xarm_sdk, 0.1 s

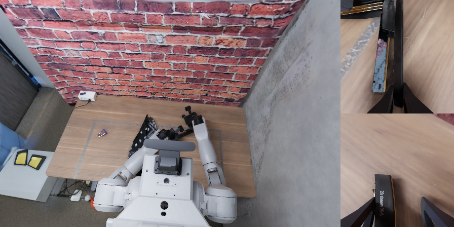R 693 -123 30, 55 32 -77, 53 -85 2, 56. L 513 -56 36, 33 -55 -77, -86 -51 -1, 12. Camera -92 -10 1363, 52 2 -85, 7 -100 2
right.set_servo_cartesian([693.2, -122.8, 30.3, 178.4, -40.0, 32.8])
right.set_gripper_position(527)
left.set_servo_cartesian([513.1, -55.8, 35.6, -179.5, -40.0, -59.8])
left.set_gripper_position(110)

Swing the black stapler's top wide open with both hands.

right.set_servo_cartesian([697.4, -130.7, 29.2, 179.3, -40.8, 22.8])
right.set_gripper_position(479)
left.set_servo_cartesian([513.1, -55.6, 35.4, -179.5, -40.0, -59.8])
left.set_gripper_position(0)
